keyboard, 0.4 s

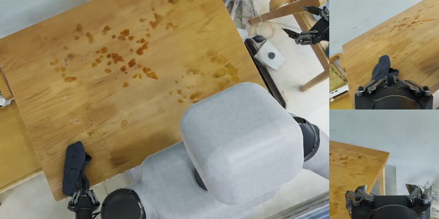R 383 1092 447, -59 58 56, 68 0 73, 88. L -255 1222 -16, -15 50 85, 94 34 -3, 9. Camera 1276, 0 99 16, 100 0 0

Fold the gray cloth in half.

L> f3 s1 j1 x9
